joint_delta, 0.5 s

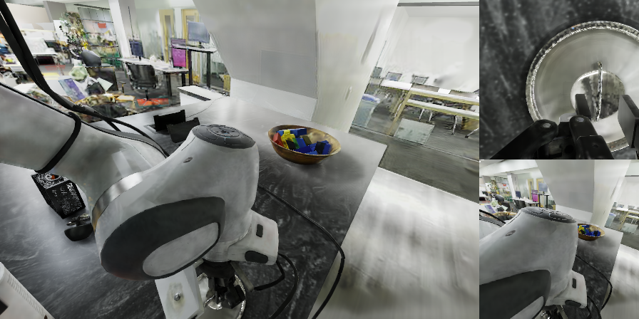R joints -12 1 -9 -134 1 136 3, 474 -180 42, 0 0 -100, 43 90 0, 27. Camera 308 -288 474, 76 39 -52, 51 -86 9

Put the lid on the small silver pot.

R499530501498505524488498
